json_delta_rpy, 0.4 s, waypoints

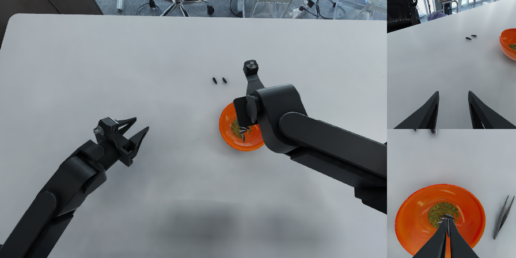R 497 -125 88, 21 -4 -98, 20 -98 9, 4. L 453 165 100, 72 -51 -47, -58 -81 0, 39. Camera 349 22 552, 21 1 -98, 1 -100 0

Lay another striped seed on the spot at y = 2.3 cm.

{"right": {"position": {"x": 127.8, "y": 20.3, "z": -15.9}, "rotation": {"roll": 3.7, "pitch": -1.7, "yaw": 8.7}, "grip": 0.03}, "left": {"position": {"x": -0.1, "y": 0.0, "z": -0.1}, "grip": 0.40}}
